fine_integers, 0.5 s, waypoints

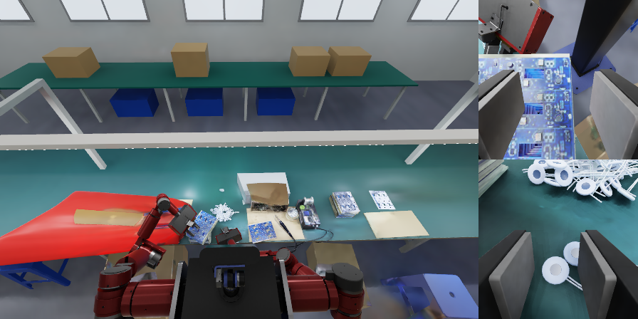R 441 57 20, 74 28 -61, 35 -94 0, 29. L 367 223 196, -31 -54 -78, -87 49 1, 43. Camera -126 -19 1318, 69 -2 -73, -3 -100 1
44120,5668,1990,-26452,-4836,-12937,2854,36693,22315,19593,12815,-21754,4388,4271

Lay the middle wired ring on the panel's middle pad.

44146,5650,1991,-26453,-4830,-12920,1705,36702,22328,19594,12821,-21748,4381,4318
